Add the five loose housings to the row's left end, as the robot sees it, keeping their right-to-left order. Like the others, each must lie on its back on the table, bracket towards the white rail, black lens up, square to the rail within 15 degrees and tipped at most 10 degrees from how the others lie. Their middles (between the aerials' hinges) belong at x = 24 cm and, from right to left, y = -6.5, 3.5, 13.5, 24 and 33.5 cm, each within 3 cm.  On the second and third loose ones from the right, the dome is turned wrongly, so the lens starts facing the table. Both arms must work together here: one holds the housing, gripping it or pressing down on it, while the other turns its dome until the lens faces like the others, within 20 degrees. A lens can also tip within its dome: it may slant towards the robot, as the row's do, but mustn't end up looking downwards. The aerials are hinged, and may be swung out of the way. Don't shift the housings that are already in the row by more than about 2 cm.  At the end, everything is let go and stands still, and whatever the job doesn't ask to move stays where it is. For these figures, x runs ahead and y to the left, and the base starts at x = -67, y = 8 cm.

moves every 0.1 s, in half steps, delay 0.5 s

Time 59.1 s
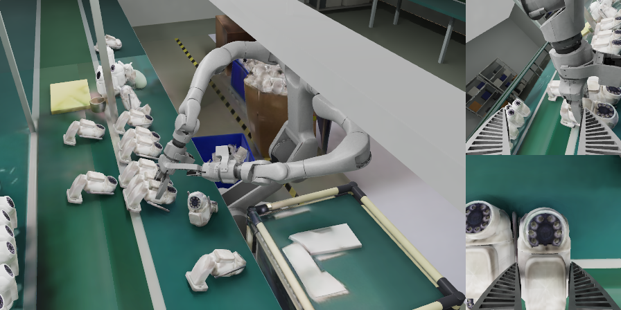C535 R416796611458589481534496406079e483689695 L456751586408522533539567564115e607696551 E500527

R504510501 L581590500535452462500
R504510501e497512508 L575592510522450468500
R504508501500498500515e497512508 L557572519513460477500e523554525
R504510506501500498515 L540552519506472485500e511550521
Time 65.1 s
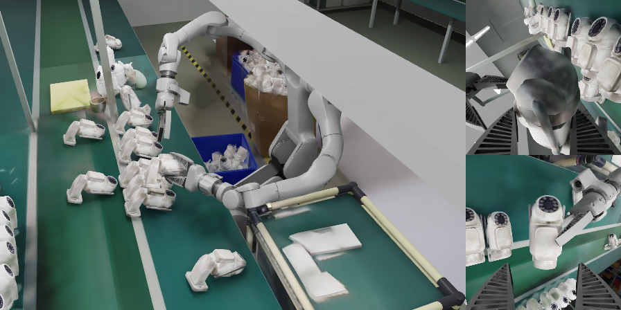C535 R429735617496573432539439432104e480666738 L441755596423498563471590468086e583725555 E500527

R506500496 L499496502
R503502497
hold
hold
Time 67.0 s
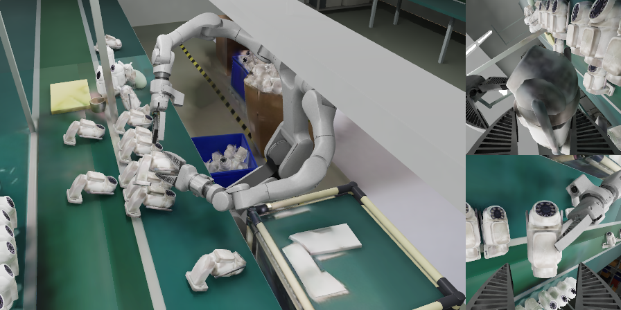C535 R423736613498572431539437433104e473667735 L433753594424495565466588467086e574724553 E500527

B523503500
B522503500
B522502500
B517502500
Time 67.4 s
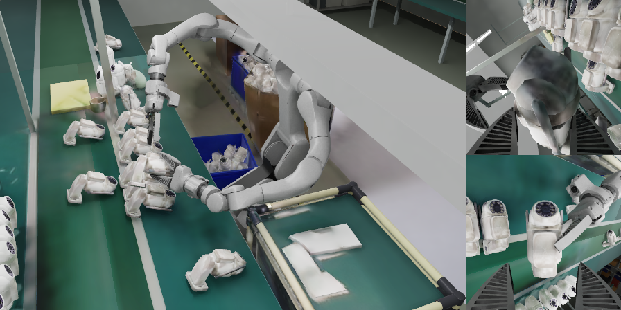C535 R418736611498572431539437433104e468667734 L428753592424495565466588467086e570724551 E500527

B512502500
B508502500
B505502500
hold
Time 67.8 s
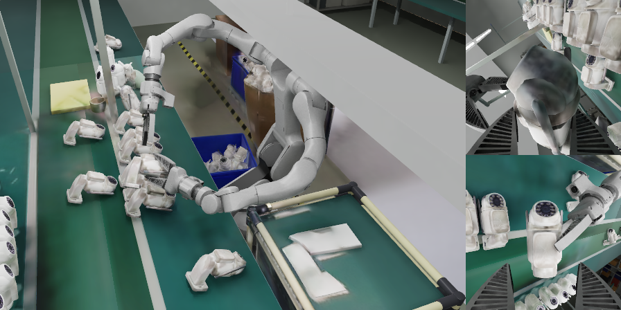C535 R414736609498572431539437433104e464667732 L423753590424495565466588467086e565724549 E500527

hold
hold
hold
R499514485
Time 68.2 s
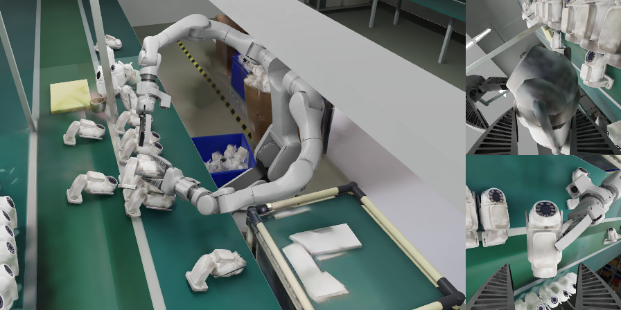C535 R411736608498572431539437433104e461667730 L420753589424495565466588467086e562724548 E500527

R499530468
R495552451502500501500
R489566443
R491562450
R493550461
R491534473
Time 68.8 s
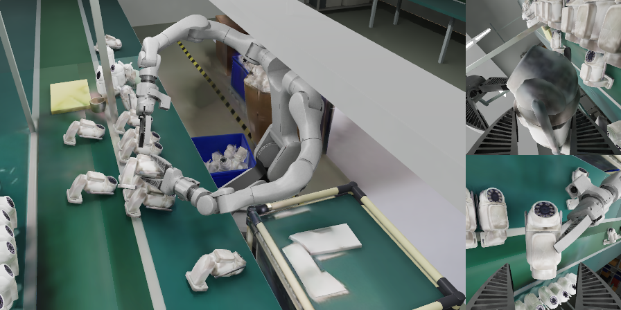C535 R411737606498572431539437433104e460668728 L420753589424495565466588467086e562724548 E500527

R492526480
R493514491
R492506497
R491500501501502503460
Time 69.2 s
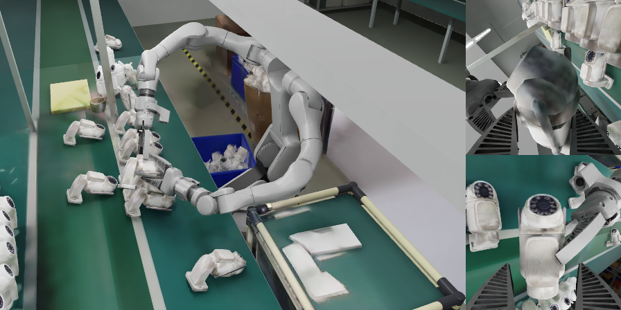C535 R410747596499573431539437433104e458673720 L420753589424495565466588467086e562724548 E500527

R491500501501502503460
R494500500501502503460
R494498498499500502460
R496496499499500502460
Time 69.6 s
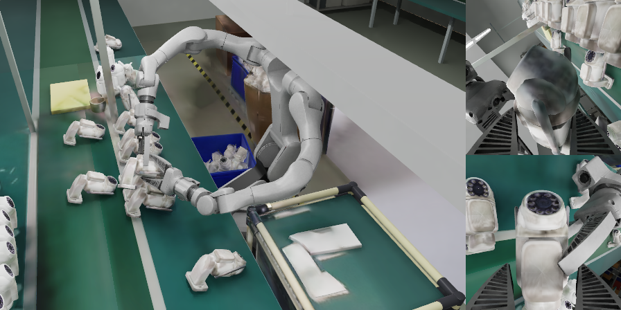C535 R410751593499573432539437433104e458676716 L420753589424495565466588467086e562724548 E500527

R496496500499500502460
R496498500
R496498499
hold
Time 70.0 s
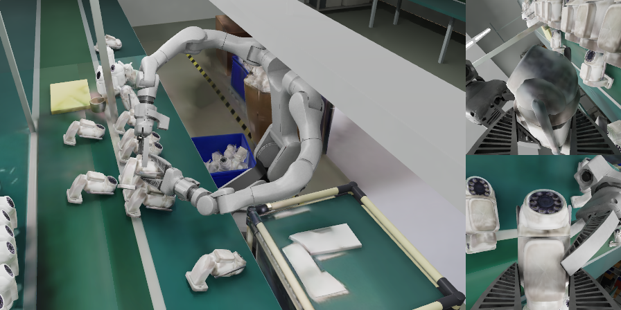C535 R410752593498573432539438432080e458676716 L420753588424495564466588467086e562724548 E500527

hold
hold
hold
hold
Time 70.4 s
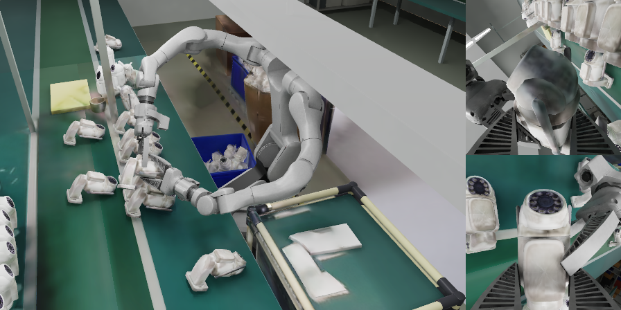C535 R410752593498573432539438432080e458676716 L420753588424495564466588466086e562724548 E500527

hold
L501500503500500500524
L501500503500500500524
L501500503500500500522
R497498501 L501502498499500497505
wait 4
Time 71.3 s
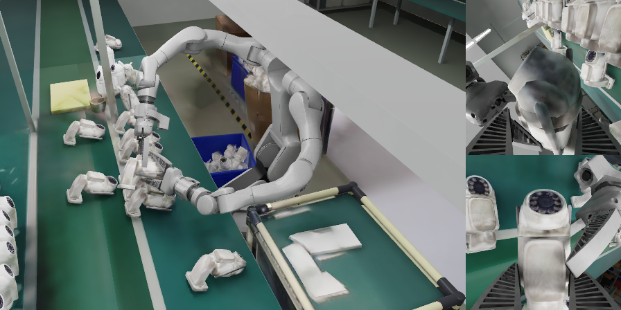C535 R410752593498573432539438432080e458676716 L420753589424495565465588467106e562724548 E500527

hold
hold
hold
L518500485
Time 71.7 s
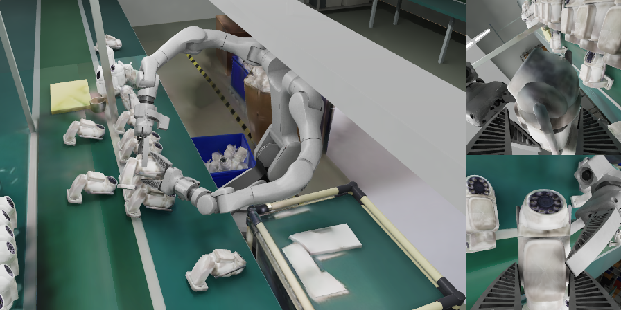C535 R410752593498573432539438432080e458676716 L420753589424495565466588466108e563724548 E500527

L535502468
L565510445
L584514429498498495500
R506522496509504505490 L575536417487494476493
R512544490519506511490 L558554417478492462493
R527576478532510516490 L541556423470492455495
R534596470541512521490 L530552430468490454500
R544612467547512524490 L526538435467488456500
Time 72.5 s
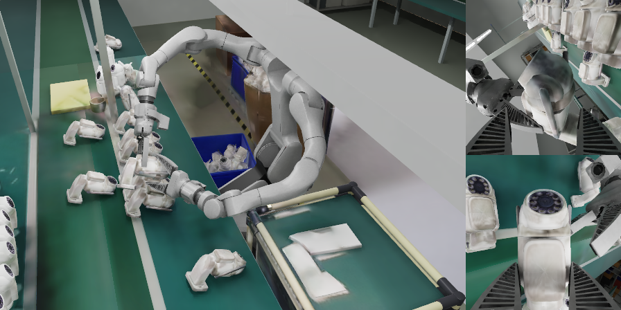C535 R410752593498573432539438432080e458675715 L428752581424495564466588466108e568720546 E500527

R549618465549512524490 L526536435466488458500
R548622469544512520490 L532534437466488458500e493474495
R545618470537510516490e576614364 L534532438466488458500e484482496
R530606481523504508490e559610415 L543530441466488460500
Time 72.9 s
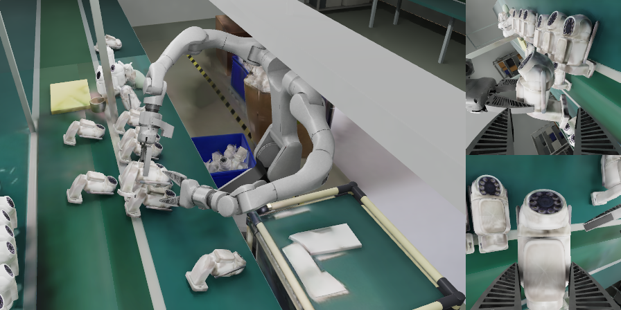C535 R411762592486583446540455420080e459675708 L439761565423525558491587451101e576707542 E500527

R527598491511500500490 L545526436465488462500
R514570503 L560522424463490461500
R509546503 L569518421463492463500
R508528503 L580510421465498468500
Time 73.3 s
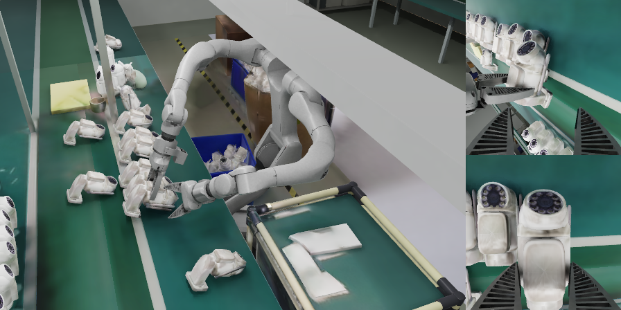C535 R416780587466591476536489407080e467682683 L446768552432560541523571433101e575698540 E500527

R507520505 L589512420468500471500
R508514503e500520504 L597510421474504478500
R507512505e500522504 L602508425477508481500
R508516507 L609512425480512486500
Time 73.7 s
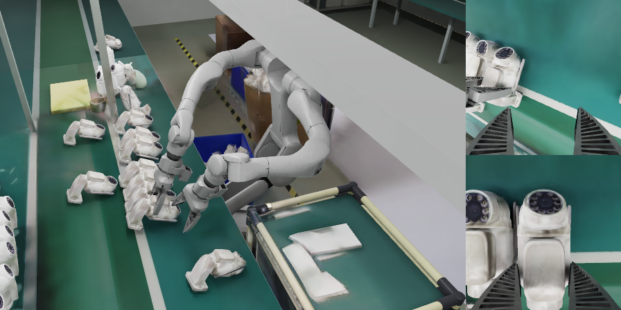C535 R418795585464592483534496406080e475697672 L459774539452586518546542422101e572693540 E500527

R507516509 L604510432483514489500
R507510505501498498515 L591516450487510489500
R508508503501498498515 L567516467493508491500
R504504501500500500514 L548532490499504491500
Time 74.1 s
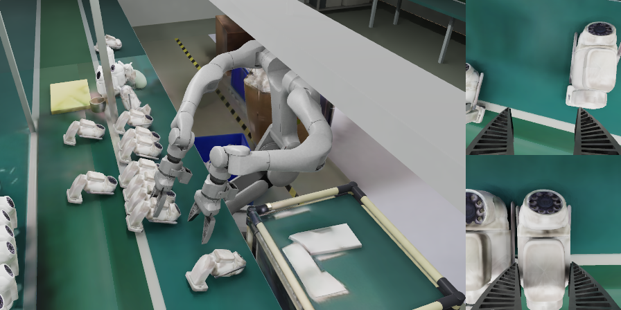C535 R418796585463591482534496406080e476700672 L476775525469595500550517415101e574688540 E500527

L534534500502500490500
R504502501 L511514498
hold
Re503508499 L499496497
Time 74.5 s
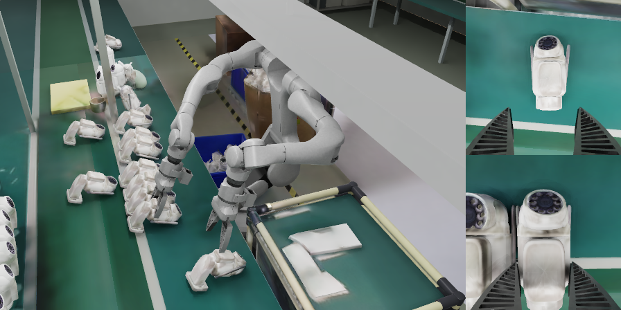C535 R418798586464592483535496406085e476702672 L491772512472595491543505410101e582683542 E500527

Re503508499
R505508504 L504506501
R501504503
L498498499
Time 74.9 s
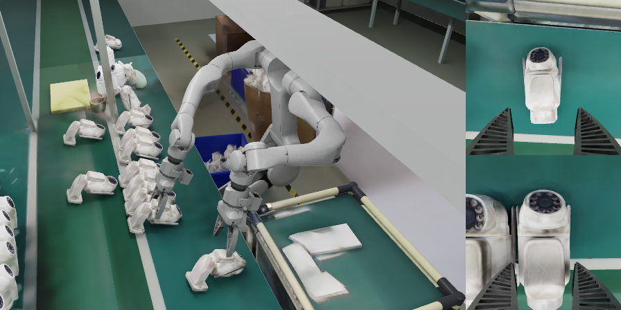C535 R419798586464592483535496406092e475702673 L496776512476597491543502410101e583684542 E500527

hold
hold
hold
hold
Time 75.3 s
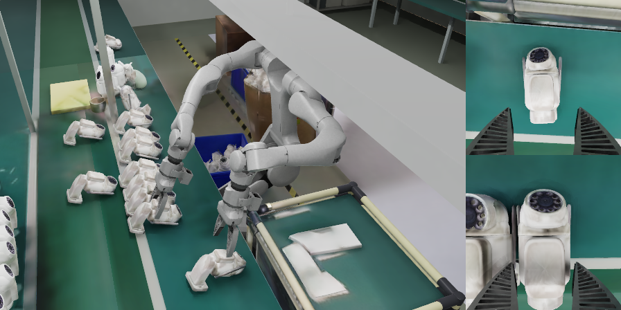C535 R419798586464592483535496406092e475702673 L496776512476597491543502410101e583684542 E500527

hold
R509478503 L499522502500498500500
R517458506 L496544505499496502500
R519422518 L492574504
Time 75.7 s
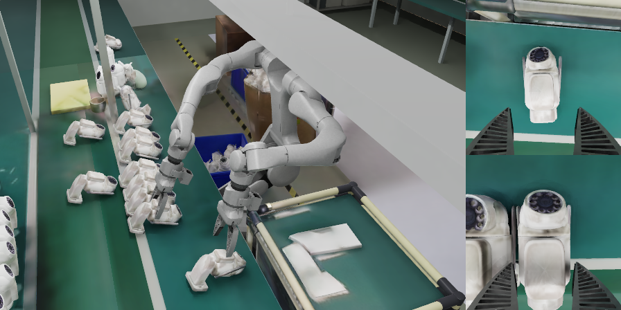C535 R419798586464592483535496406092e475703673 L496776511476597491543502410101e583684542 E500527

R522402532 L495598502501496498500
R507406567497498503513 L488584504
R490424597496496505513 L485564501
R479438616498498506507 L487544500
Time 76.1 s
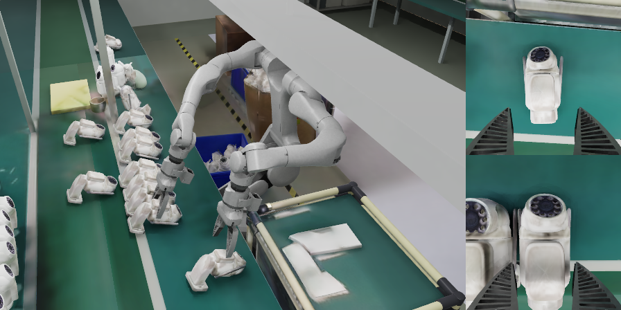C535 R421797586465592483535496406092e473700675 L495778512475596491544503410101e583685542 E500527

R473444620497498508500e470420621 L489528500
R475448621497498508500e484422624 L494514500
R474442616495498507500 L496506500
R475444614495496507500 L498502499500500500460
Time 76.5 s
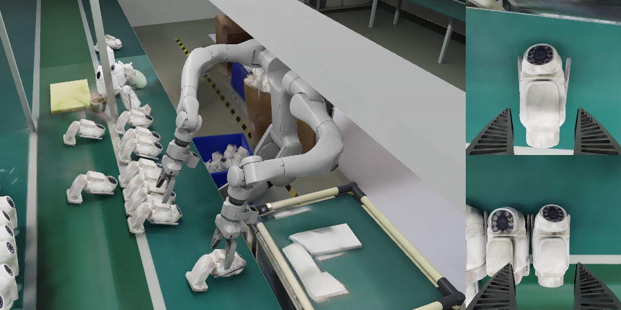C535 R426782595465592482537496407101e465687687 L494793511476596490546502411101e582692541 E500527

R476448617495496507500 L499502497498500499460
R482452613496496505500 L501502496498500499460
R485454605497496503500 L501502498500500500460
R488462579 L500502500500500500460
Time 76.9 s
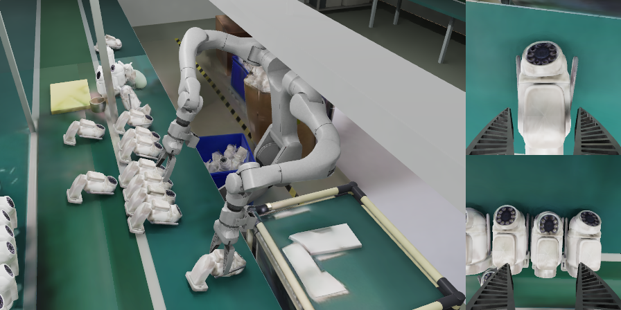C535 R423773619462590480540496408104e459673711 L492798511475596491546503411101e581696541 E500527

R490470556499498504500 L501502498500500500460
R494484528
R499492508
hold
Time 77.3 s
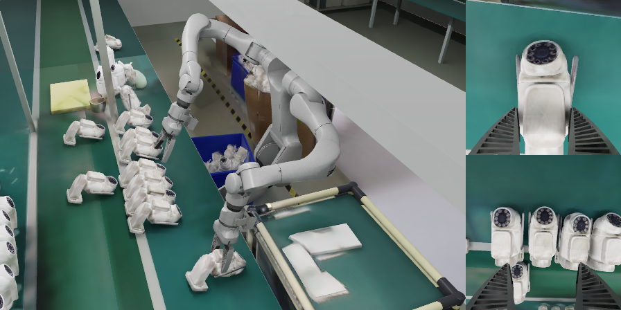C535 R419765642459588477543496410104e462667735 L492798511475596490546503411080e581696541 E500527

hold
hold
hold
hold
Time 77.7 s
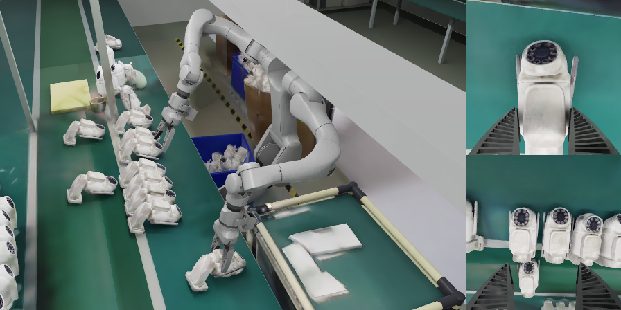C535 R418761651458587476544496410104e466666747 L492798511475596491546503411080e581696541 E500527

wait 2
L500478500
L500454500
L468442518495494502490
L437446539492490505490
L403464560493492514490
L390484573495494519490
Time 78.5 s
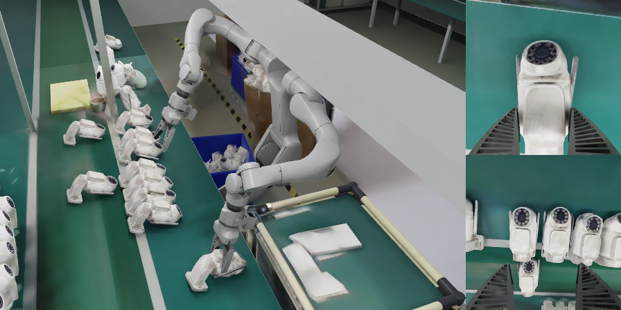C535 R418760651458587476544496410104e466665747 L492798511475596491546503411080e580696541 E500527

L392498590502504524490
L395496595504512529490
L401494589504518525490
L405496595507524515490
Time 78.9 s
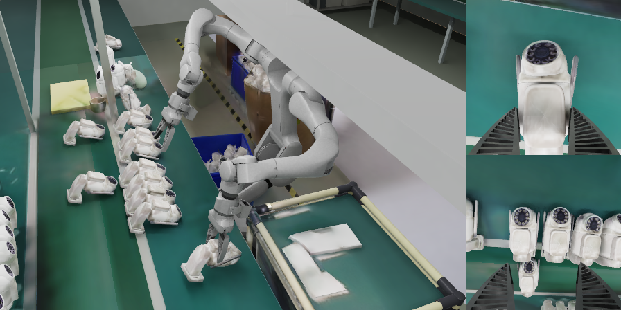C535 R418760651458587476544496410104e466665747 L486789517475596487550501413080e578695541 E500527

L400486593505520498490
L394478587502514484490
L379468579498508478490
L381472569495504473490e294430561
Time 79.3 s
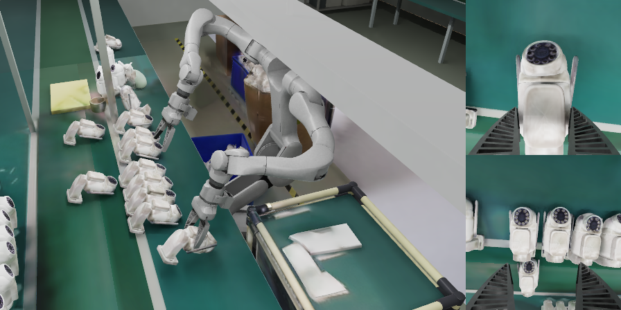C535 R418760651458587476544496410104e466665747 L465788532458590488546509411080e573702541 E500527

L413498547497502484490e365438548
L436506513
L474530501
L494532506e487488506
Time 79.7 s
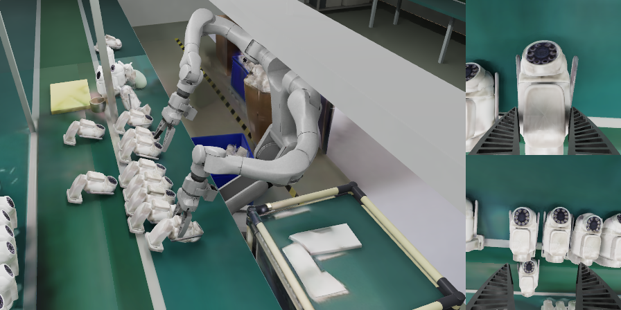C535 R418760651458587476544496410104e466665747 L449791549465594495536508407080e553708544 E500527

L497518503e491476501
L491496490
L500500500500500500490 B500500500
L500500500 B500500500
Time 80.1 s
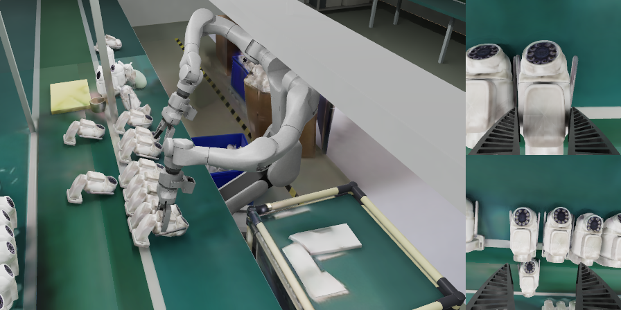C535 R418760651458587476544496410104e466665747 L435793556474596494535503406080e529702551 E500527

hold
hold
hold
hold
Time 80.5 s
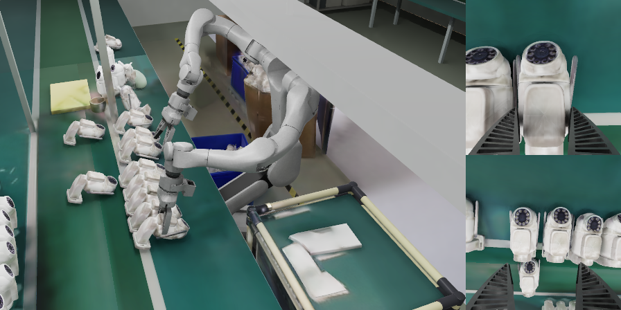C535 R418760651458587476544496410104e467665747 L435797557475597494535503406080e528702552 E500527

hold
hold
L500500500500500500514
L500500500500500500514
L500498500500500500513
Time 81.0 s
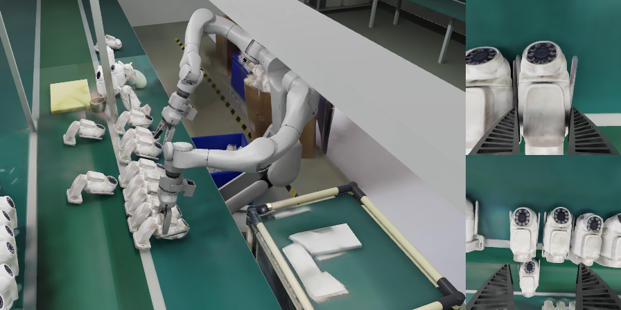C535 R418760651458587476544496410104e467665747 L435797558475597494535503406080e528702552 E500527

L500500500500500500505
hold
hold
hold
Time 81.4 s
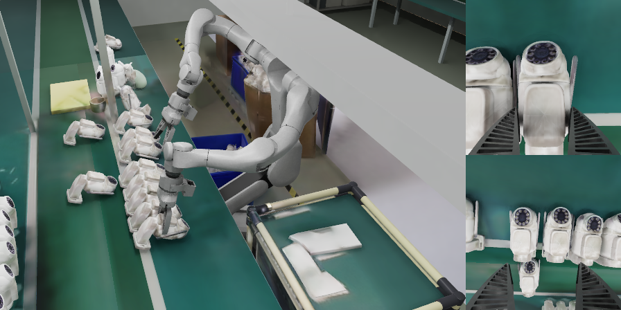C535 R418760651458587476544496410104e467665747 L435797558475597494535503406084e528702552 E500527

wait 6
L504480501
L509462503
L519428507499500504500
L526408505498500506500e545444465
L542400509494498517500e585436448
L550390503490496528500
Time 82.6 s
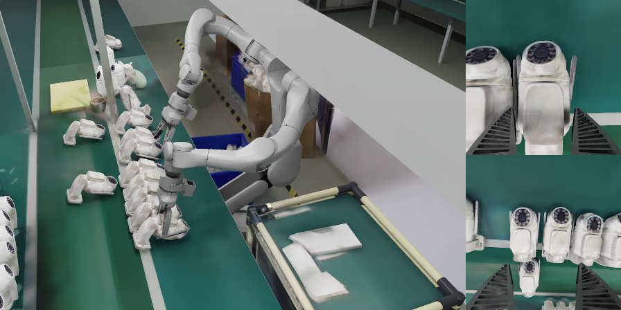C535 R418760651458587476544496410104e467665747 L435797558476597494535503406091e529702552 E500527

L566408511488498532500
L574430514489498530500
L561456509492498523500e602460482
L545472504495498515500e573460492
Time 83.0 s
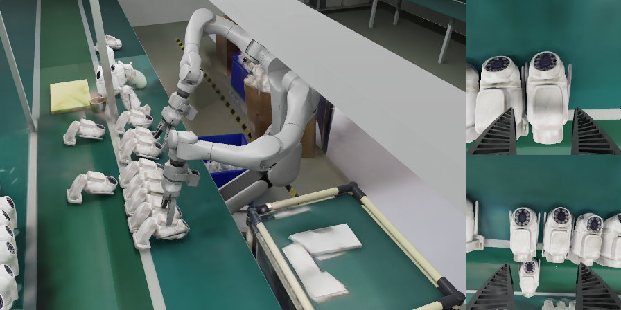C535 R418760651458587476544496410104e467665747 L440784561473596494533503406091e535697548 E500527

L518476496495498509500
L506490496
L501498496
hold
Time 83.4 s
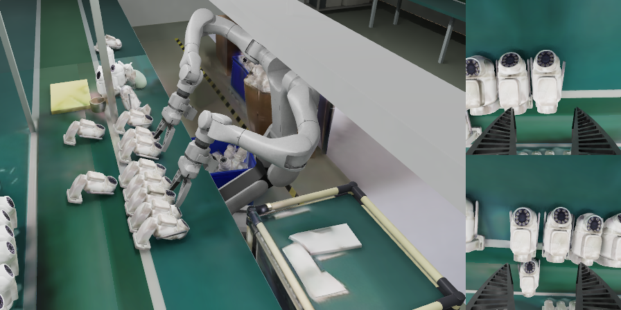C535 R418760651458587476544496410104e467665747 L451767565453588488533504406091e557689539 E500527

hold
hold
hold
hold
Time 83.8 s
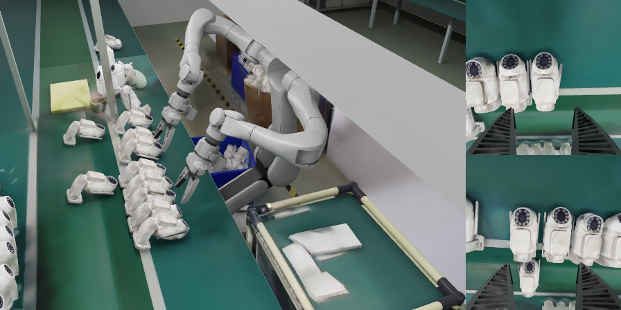C535 R418760651458587476544496410104e467665747 L455764565449585485533503406091e565685539 E500527

hold
hold
hold
hold
hold
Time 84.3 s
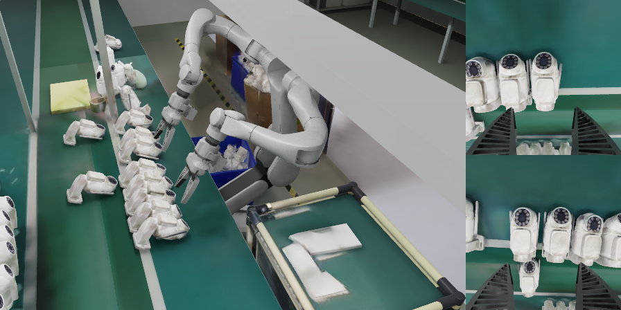C535 R418760651458587476544496410104e467665747 L455764565449585485533503406092e565685539 E500527

hold
hold
hold
hold
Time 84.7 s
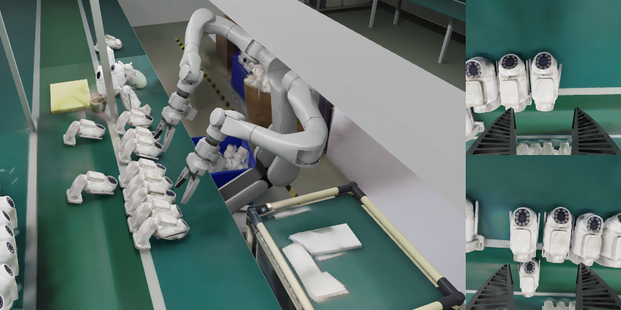C535 R418760651458587476544496410104e467665747 L455764565449585485533503406092e565685539 E500527

hold
hold
hold
